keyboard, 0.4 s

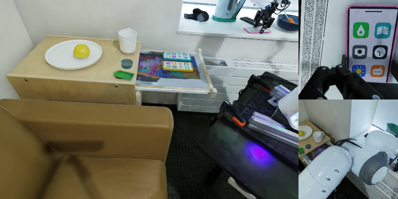R 722 445 1080, -1 100 -2, -11 2 99, 73. Camera 490, 4 72 69, 100 -6 0

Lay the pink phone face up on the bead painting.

> d1 r41 w1 x40
